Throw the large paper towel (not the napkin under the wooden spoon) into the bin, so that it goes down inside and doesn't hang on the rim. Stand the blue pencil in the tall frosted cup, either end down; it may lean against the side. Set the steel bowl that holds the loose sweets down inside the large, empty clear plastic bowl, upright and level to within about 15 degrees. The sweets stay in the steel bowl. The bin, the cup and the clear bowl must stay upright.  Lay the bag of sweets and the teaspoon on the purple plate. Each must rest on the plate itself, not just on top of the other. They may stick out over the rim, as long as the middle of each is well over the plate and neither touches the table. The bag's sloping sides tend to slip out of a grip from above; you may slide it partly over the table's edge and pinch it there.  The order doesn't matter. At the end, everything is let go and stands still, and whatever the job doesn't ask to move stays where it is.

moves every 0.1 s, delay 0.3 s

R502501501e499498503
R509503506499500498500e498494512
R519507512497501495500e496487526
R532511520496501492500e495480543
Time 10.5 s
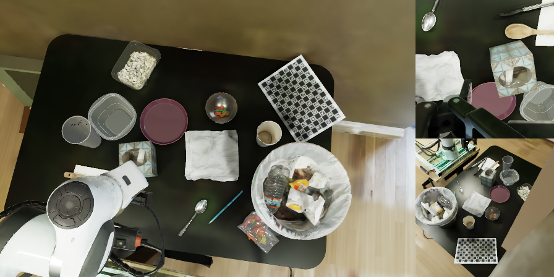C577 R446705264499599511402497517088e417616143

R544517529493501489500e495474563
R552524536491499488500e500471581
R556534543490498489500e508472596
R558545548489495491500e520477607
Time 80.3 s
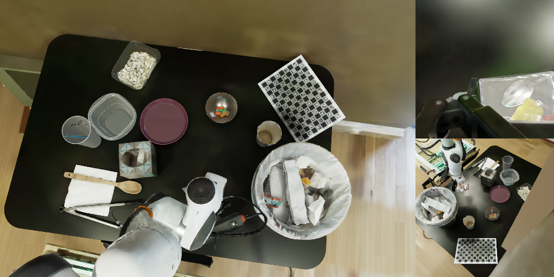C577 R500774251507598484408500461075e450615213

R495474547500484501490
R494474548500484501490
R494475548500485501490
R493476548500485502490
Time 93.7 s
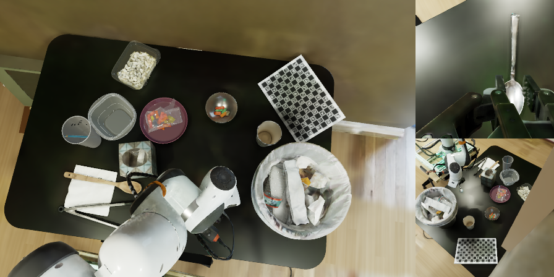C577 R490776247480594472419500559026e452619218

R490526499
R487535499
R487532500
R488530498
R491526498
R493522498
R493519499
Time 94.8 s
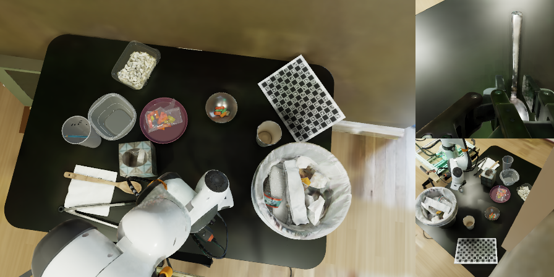C577 R486790245480593471419501559026e457626226

R495510500
R495509500
R496507501
R497505501
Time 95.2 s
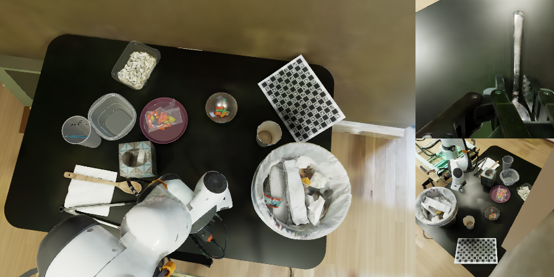C577 R485792245480593471419501559026e458627228

R497503502
R497502502
R497502502
R497503502
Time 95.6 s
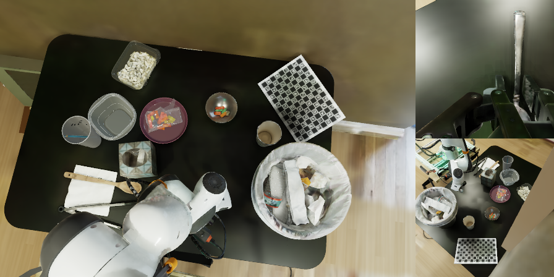C577 R485794244480593471419501559026e458628229

R497502500
R497503500
R497503500
R497503500
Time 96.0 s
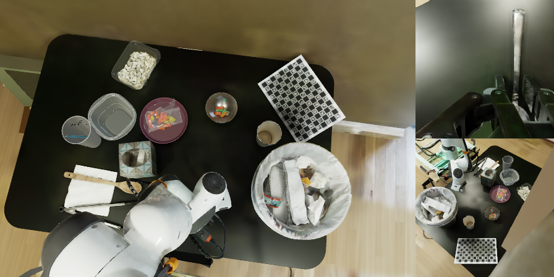C577 R485794245480594471419501559026e458628229

R497503500501501500474
R497503500501501500474
R498502499501500500477
R498501498501500500488
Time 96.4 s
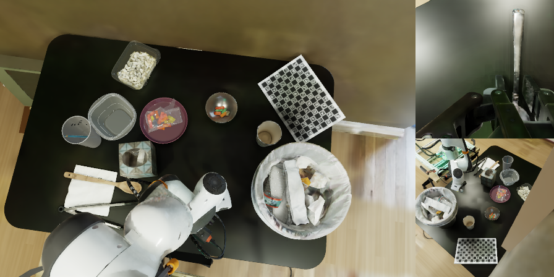C577 R485794245480594472419500559024e459628228

R498501498501500500495
R498501498501500500495
R498501498501500500495
R498501498
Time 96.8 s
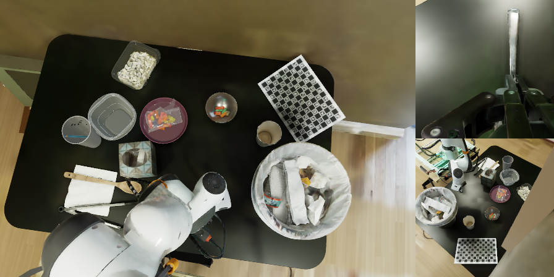C577 R484794245479594472420500559005e459628228

R498501498
R498501498
R498501498
R498501498
R498501498
R498501498
R498501498
R498501498
R498501498
R498501498
R498501498
R498501498
R498501498
R498501498
R498501498
R498501498
R498483499500502500495
R498464499499504501495
R499443509499507501495
R499425518498509502495
R501416530498509502495
R500434525498507502495
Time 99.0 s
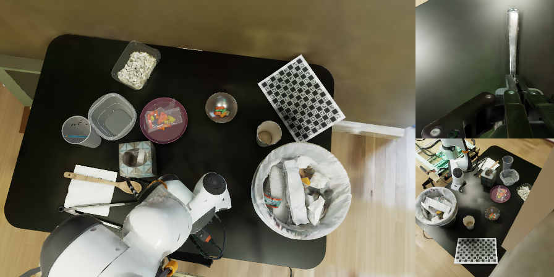C577 R484792246479594473421500561005e458627226

R498438530498507502495
R495447532497507502495
R494448536496507503495
R493452538496507502495
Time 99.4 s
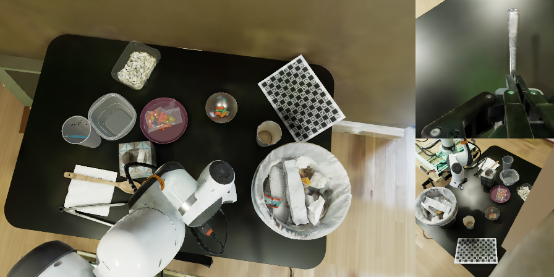C577 R486773253476594475426499567005e451618218

R492455537496507502495
R490460537496507502495
R488464537496507503495
R485468538496507503495
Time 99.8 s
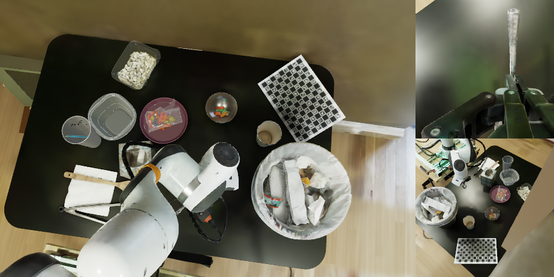C577 R485760264473593475430499572005e448615215

R483471540496507503495
R482476540495507502495
R480481541495507502495
R478486542495506503495
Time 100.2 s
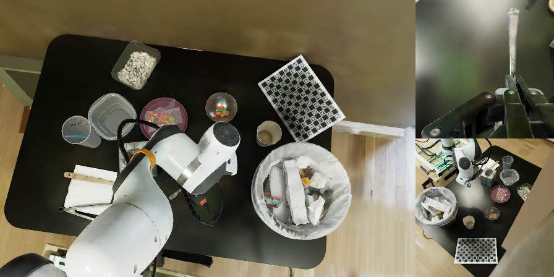C577 R482751276470593477436498576005e446615215

R478489541495506503495
R477493541495506503495
R476495541495506503495
R476496540495506503495
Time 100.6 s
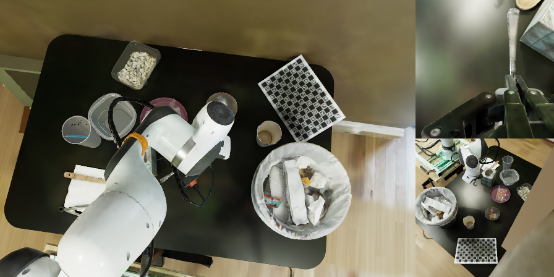C577 R476746288467592478441498580005e446617219

R475499540495506502495
R475501540495506502495
R475503539495506503495
R476509538495507503495
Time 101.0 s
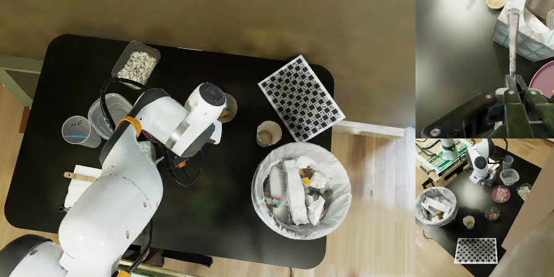C577 R469746300464591480446497584005e446620224

R477516537495507503495
R479520535495507503495
R482528531495507503495
R486535528495508502495
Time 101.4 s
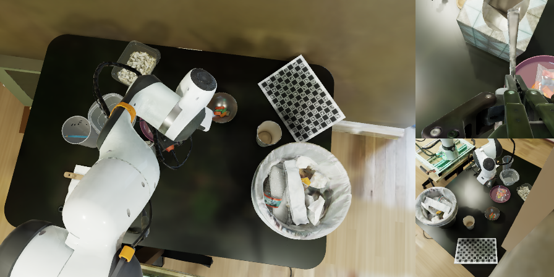C577 R461748312461590481451497587005e447625230

R489538525496508502495
R492543521497507501495
R495545517497507501495
R496545513498507501495
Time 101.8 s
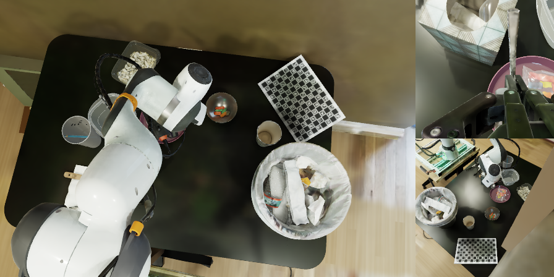C577 R455757319457588481457498590005e448632238

R498544511498506501495
R499540508498505501495
R499534508498504500495
R500524507499503500495
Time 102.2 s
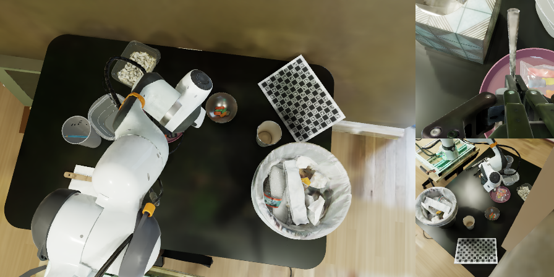C577 R454770322454587483464499593005e451640244

R500519507
R500515507
R500513506
R500509506
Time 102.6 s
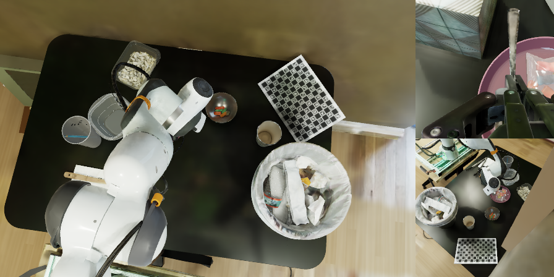C577 R453781323453587484467499594005e453646248

R500508505
R500508505
R500508505
R499509505
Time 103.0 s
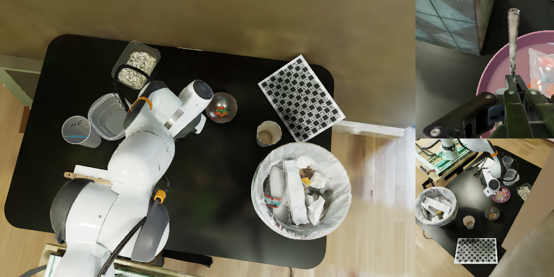C577 R453785323453587484467499595005e453649249

R499510505
R499508504
R500505504
R500502504
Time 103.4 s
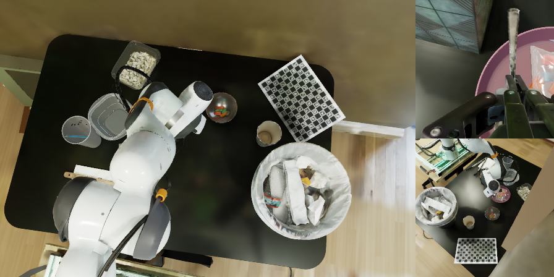C577 R453788323453587485468499595005e454650250

R500500505
R500499505
R500499504
R500499503
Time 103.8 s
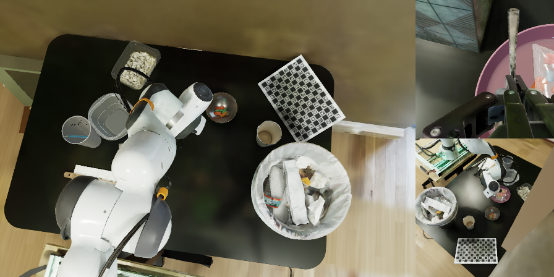C577 R453790323453587485468500595005e454651250

hold
hold
R499500498
R499499497
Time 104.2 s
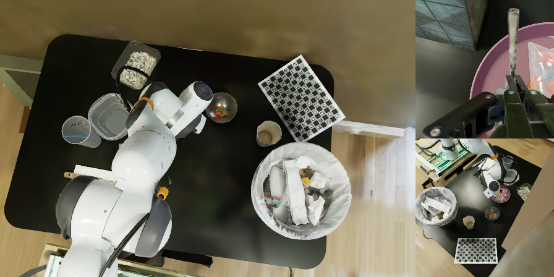C577 R453789325453587485468499595005e454652250

R499498497
R500498498
R500499499
R501499499
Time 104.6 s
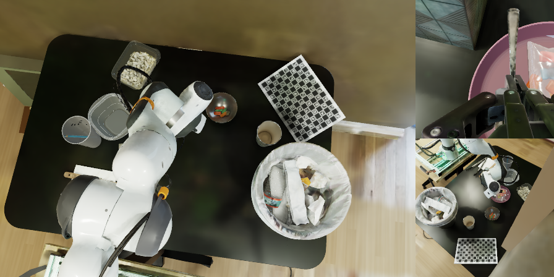C577 R453790325453587485468499595005e454652251

hold
hold
R501500499499500500514
R501499499499500500513
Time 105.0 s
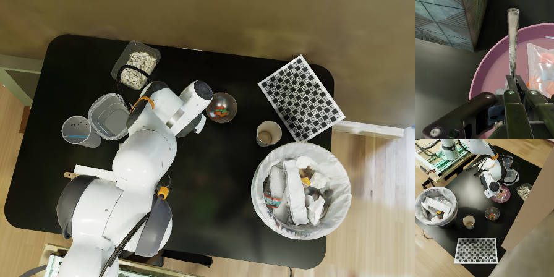C577 R453789325453587485468499595005e454652251

R503481500500498499524
R505463501500496498514
R510454503502489496512
R515450505503483493500
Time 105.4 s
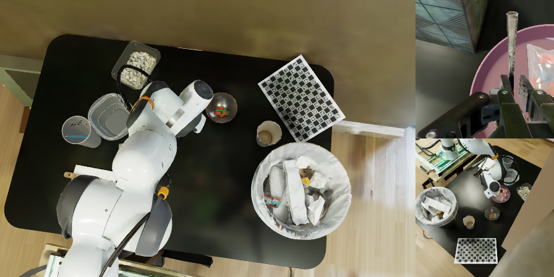C577 R453789325452586484468500595017e454652250

R518456507505478492500
R519465509506474491500
R520474510506472492500
R522480510507471492500
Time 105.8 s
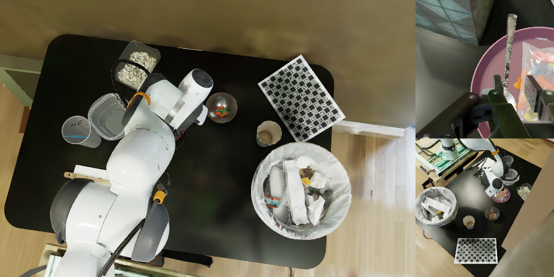C577 R457778326459589480458501591030e453648249

R524483512507471493500
R526484512508471494500
R527484513508471494500
R528484514509471494500
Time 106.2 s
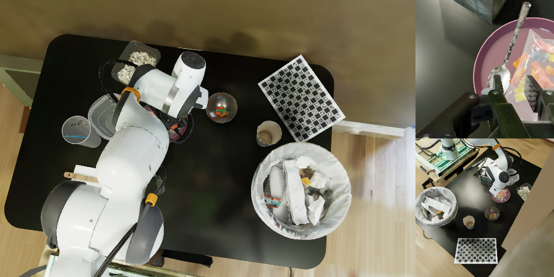C577 R464770330473593477437501578030e451645248

R528485516509470495500
R529486518510470495500
R530488520512470496500
R530490520512470497500
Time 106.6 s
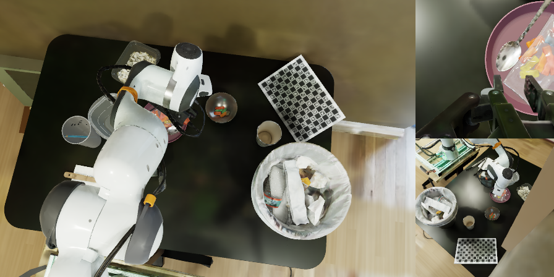C577 R473766334485596477419501559030e451645248

R531491519512470497500
R528492519512472498500
R519493516510477499500
R514493515509480500500
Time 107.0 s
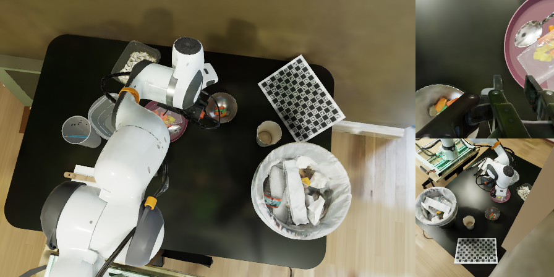C577 R482763339495598483406501535030e451645247

R511494514508482500500
R509494513508484501500
R507495512507485501500
R506496511507487501500
